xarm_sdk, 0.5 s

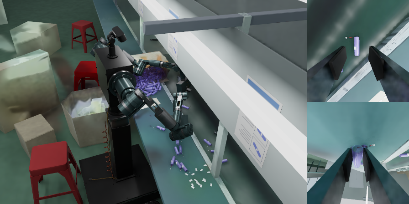R 312 -324 53, -21 -60 -77, 95 -33 0, 18. L 576 65 75, 11 -16 -98, -82 -57 0, 39. Camera -340 -1516 1269, 31 77 -56, 93 -37 0
right.set_servo_cartesian([312.4, -324.2, 53.4, 180.0, 39.5, 70.9])
right.set_gripper_position(188)
left.set_servo_cartesian([576.3, 64.7, 74.8, 180.0, -11.4, -54.9])
left.set_gripper_position(412)

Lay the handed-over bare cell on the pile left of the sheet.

right.set_servo_cartesian([350.2, -246.8, 71.5, 179.4, 34.6, 27.8])
right.set_gripper_position(0)
left.set_servo_cartesian([556.8, 53.0, 78.1, 179.8, -12.7, -55.0])
left.set_gripper_position(422)
